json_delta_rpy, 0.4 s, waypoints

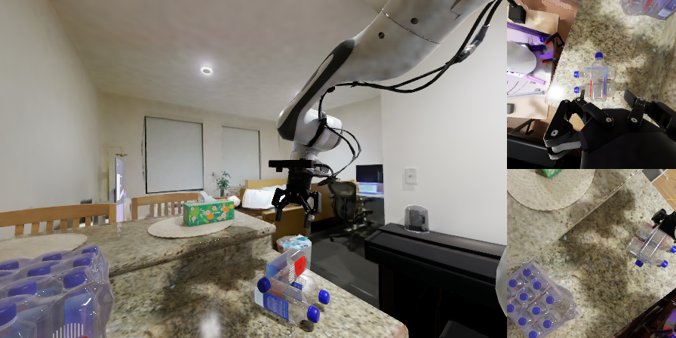R 417 -118 205, -1 35 -94, 100 9 2, 88. Camera 113 328 363, 72 -70 2, -70 -72 -2

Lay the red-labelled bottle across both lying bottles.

{"arm": {"position": {"x": 1.2, "y": -4.0, "z": 2.3}, "rotation": {"roll": -0.5, "pitch": 1.5, "yaw": -0.1}}}
